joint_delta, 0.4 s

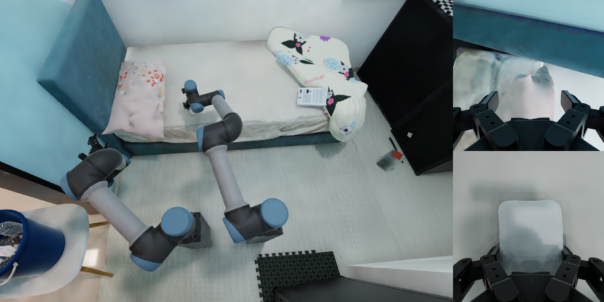R joints -165 -9 33 -128 -89 -5, 868 178 21, 23 8 -97, 34 -94 0, 69. L joints -135 -12 74 -222 -130 -92, 593 757 97, 96 6 -26, 24 27 93, 85. Camera -149 -3 1231, 46 -3 -89, -8 -100 -1

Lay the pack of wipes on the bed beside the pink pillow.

R500503496500500500465 L500500500500500500501
